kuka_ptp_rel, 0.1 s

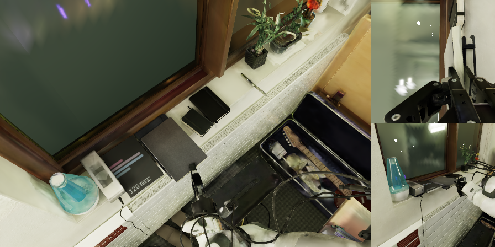R joints 35 14 -3 -135 -116 104 63, 614 133 29, 87 -49 2, 0 -3 -100, 13. Camera 410 350 944, 34 -30 -89, -67 -74 0

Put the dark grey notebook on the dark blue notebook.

PTP_REL {A1 -0.03, A2 -0.06, A3 0.00, A4 -0.04, A5 -0.04, A6 0.05, A7 0.08}
GRIP(0.3)
